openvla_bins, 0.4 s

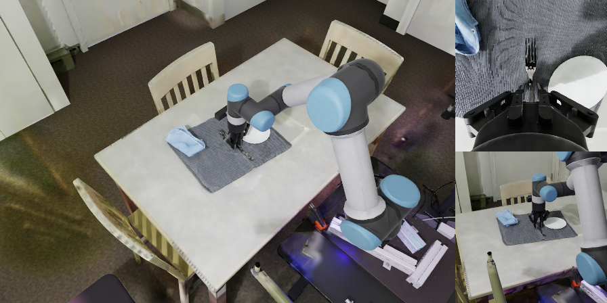R 37 -34 1452, 1 61 79, 72 -55 42, 24. Camera 1162, 0 -60 -80

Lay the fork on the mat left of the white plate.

128 121 119 129 128 128 168
